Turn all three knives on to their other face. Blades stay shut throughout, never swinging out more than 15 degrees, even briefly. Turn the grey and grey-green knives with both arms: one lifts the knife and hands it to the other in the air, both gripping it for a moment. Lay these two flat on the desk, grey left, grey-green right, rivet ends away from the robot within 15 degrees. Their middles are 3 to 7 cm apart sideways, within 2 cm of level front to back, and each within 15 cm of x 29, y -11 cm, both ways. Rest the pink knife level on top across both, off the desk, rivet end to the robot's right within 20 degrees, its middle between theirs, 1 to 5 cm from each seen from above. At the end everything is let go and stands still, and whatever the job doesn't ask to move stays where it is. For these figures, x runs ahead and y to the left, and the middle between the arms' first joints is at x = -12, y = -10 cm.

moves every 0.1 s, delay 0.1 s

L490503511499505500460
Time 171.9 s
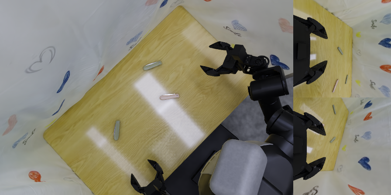C584 R556794325426559533541500591093e639784240 L488826202446556563574496567092e574757102

L480506522498509500460
L475502523498509501460
L475502524498509501476e451524502
L474504526498510501490e446523505
L475504524498510502500
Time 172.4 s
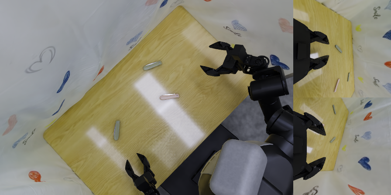C584 R556794325426559533541500591093e639784240 L479829212457559568583497556048e558767104

L477505524497511501500
L477508526497513500500
L479505521498511501500
L481507518497512500500
L482511520496515499500
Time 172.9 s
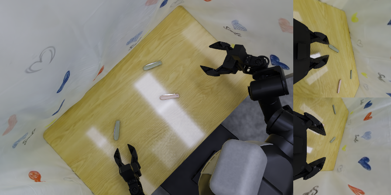C584 R556794325426559533541500591093e639784240 L469833223471562573593499537046e534774109

L479511519496516501500
L483512516495516501500
L490508508497510501500
L490506508498508501500
L493509508497510500500
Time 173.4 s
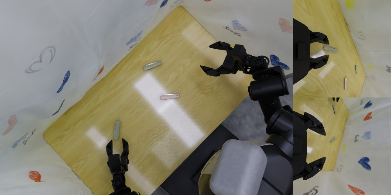C584 R556794325426559533541500591093e639784240 L462838230490567574599500514046e514773115

L490507509497510501500
L493504505499506501500
L495504504499505500500
L496505504498505500500
L494503505498505501500
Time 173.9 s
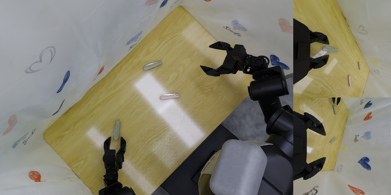C584 R556794325426559533541500591093e639784240 L459841233500569572600500501046e506772119

L495504505499506500500
L494504505499506500500
L494505504498505500500
L496502503499503501500
L498500501
